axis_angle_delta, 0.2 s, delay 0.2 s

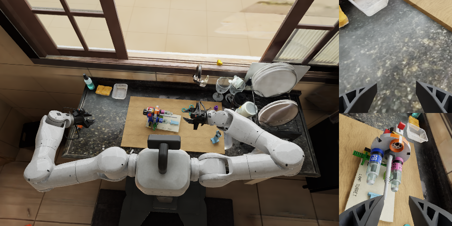R 343 -103 212, 35 73 -58, 89 -6 46, 28. L 346 490 97, 50 -39 -77, -66 -74 -6, 54. Camera -178 -25 1209, 47 2 -88, 6 -100 1

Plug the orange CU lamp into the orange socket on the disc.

right position: 0.0 0.0 0.0; rotation: -0.52 0.83 -0.19 0.1; gripper: 2.8
left position: -8.3 11.5 -2.7; rotation: -0.22 -0.13 0.97 25.4
